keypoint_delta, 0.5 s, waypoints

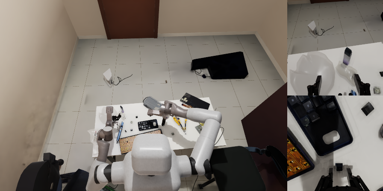R 138 1270 535, 0 100 0, 30 0 96, 29. L -265 1165 569, 3 57 82, 100 1 -4, 70. Camera 1296, -2 84 54, 100 2 0

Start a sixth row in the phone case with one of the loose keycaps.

R500510500502500504498500496
